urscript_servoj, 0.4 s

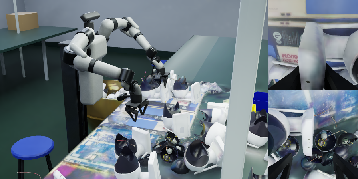R joints -51 71 -48 -90 -41 -63 -47, 407 -325 212, 6 15 -99, 28 94 16, 63. L joints -60 81 -80 -114 -3 22 -44, 365 329 148, 16 1 -99, -99 2 -16, 27. Camera 860 -1660 869, -32 89 -34, 94 34 0
servoj([-0.8917, 1.2410, -0.8445, -1.5730, -0.7114, -1.1037, -0.8128]) # right
rq_move(75) # right
servoj([-1.0399, 1.4149, -1.3985, -1.9843, -0.0532, 0.3852, -0.7607]) # left
rq_move(177) # left

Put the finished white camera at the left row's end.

rq_move(74) # right
servoj([-0.9657, 1.4213, -1.3560, -1.8460, -0.0267, 0.2864, -0.7144]) # left
rq_move(255) # left
